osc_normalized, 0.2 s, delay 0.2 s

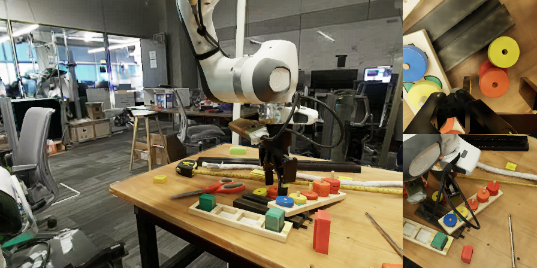R 582 24 25, 0 -1 -100, 47 89 -1, 59. Camera 63 -305 298, 63 74 -22, 76 -65 -3

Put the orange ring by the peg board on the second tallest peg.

[0.009, 0.001, 0.002, -0.001, -0.005, 0.001, 0.63]
